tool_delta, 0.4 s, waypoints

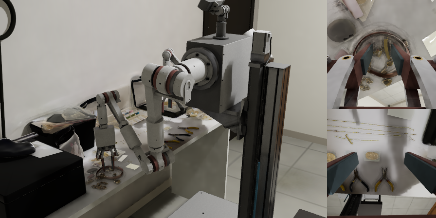R 15 765 2084, 0 100 1, 52 0 85, 76. L -246 843 1554, 6 100 -5, 94 -5 32, 34. Camera 865, 0 34 94, 100 0 0

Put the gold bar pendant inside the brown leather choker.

R498500503499499500502 L500499504501499500515
